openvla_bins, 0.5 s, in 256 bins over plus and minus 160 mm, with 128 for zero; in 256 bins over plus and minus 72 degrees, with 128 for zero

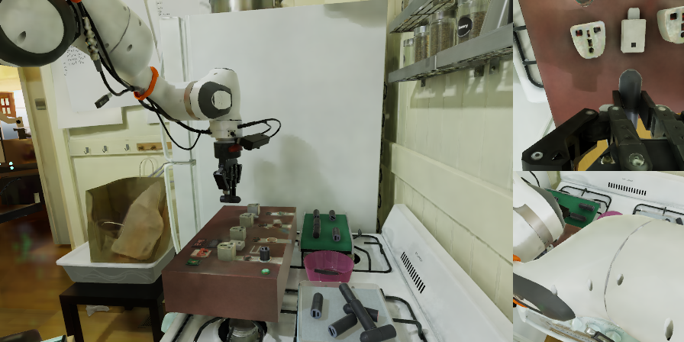R -75 74 880, 4 98 20, -36 20 -91, 20. Camera 420, -4 -98 -20

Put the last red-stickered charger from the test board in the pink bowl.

212 134 72 128 129 128 2
